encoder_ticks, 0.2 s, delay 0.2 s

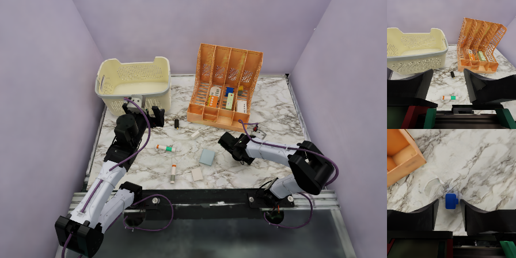R joints 45 84 41 -45 44 87, 222 -213 37, 51 -48 -72, -69 -73 0, 58. L joints -19 45 39 1 -5 -9, 309 209 282, 97 -24 -9, -23 -96 15, 86. Camera -173 45 944, 50 -1 -86, -1 -100 0
2555,3001,2516,1536,2554,3042,58,1832,2559,2494,2056,1996,1942,86

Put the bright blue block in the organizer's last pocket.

2554,3008,2506,1542,2554,3041,58,1832,2559,2494,2056,1996,1942,86
